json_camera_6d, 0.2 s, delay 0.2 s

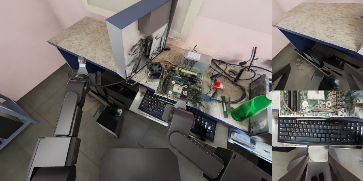R 173 106 550, 19 8 98, 92 32 -21, 37. L -249 -94 634, -9 -49 87, 99 7 14, 100. Base. Camera 609, 0 -50 -87
{"right": {"position": [0.173, 0.106, 0.550], "rotation": [0.335, -0.942, 0.016, 0.923, 0.325, -0.207], "gripper": 0.037}, "left": {"position": [-0.249, -0.094, 0.634], "rotation": [0.130, -0.868, -0.479, 0.987, 0.069, 0.143], "gripper": 0.100}, "base": [0.000, 0.000, 0.000]}

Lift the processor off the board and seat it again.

{"right": {"position": [0.174, 0.100, 0.547], "rotation": [0.338, -0.941, 0.005, 0.923, 0.330, -0.198], "gripper": 0.031}, "left": {"position": [-0.249, -0.094, 0.634], "rotation": [0.130, -0.867, -0.481, 0.987, 0.069, 0.143], "gripper": 0.099}, "base": [0.000, 0.000, 0.000]}
